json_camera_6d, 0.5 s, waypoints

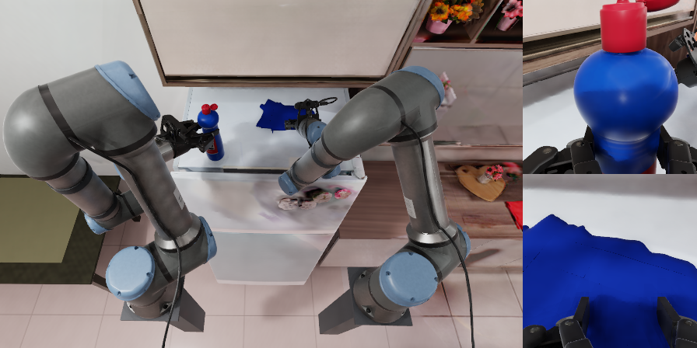R 148 -215 1241, -12 -31 94, 99 -11 9, 60. L -167 -153 1016, 67 -44 60, 72 60 -36, 48. Camera 947, 2 -53 -85
{"right": {"position": [0.148, -0.215, 1.241], "rotation": [-0.074, -0.943, -0.323, 0.990, -0.108, 0.089], "gripper": 0.060}, "left": {"position": [-0.167, -0.153, 1.016], "rotation": [0.199, -0.671, -0.714, 0.719, 0.595, -0.359], "gripper": 0.048}}

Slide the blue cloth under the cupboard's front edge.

{"right": {"position": [0.231, -0.218, 1.247], "rotation": [-0.034, -0.940, -0.341, 0.997, -0.056, 0.056], "gripper": 0.060}, "left": {"position": [-0.167, -0.153, 1.016], "rotation": [0.199, -0.671, -0.714, 0.719, 0.595, -0.359], "gripper": 0.008}}
